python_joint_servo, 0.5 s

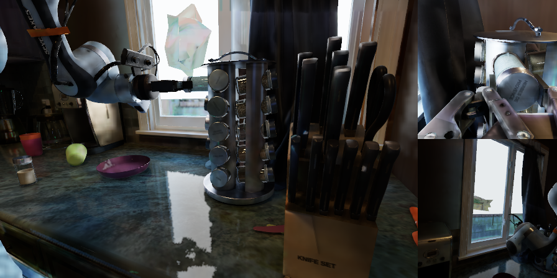R joints 28 6 -7 -141 -82 85 -32, 470 -111 292, 20 -98 1, -98 -20 0, 45. Camera -47 -405 278, 88 42 -24, 42 -91 -4
arm.servo_j([0.487, 0.109, -0.119, -2.454, -1.434, 1.487, -0.556])
arm.gripper.move(0.045)

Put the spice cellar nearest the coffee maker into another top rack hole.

arm.servo_j([0.441, 0.096, -0.196, -2.472, -1.534, 1.561, -0.557])
arm.gripper.move(0.005)
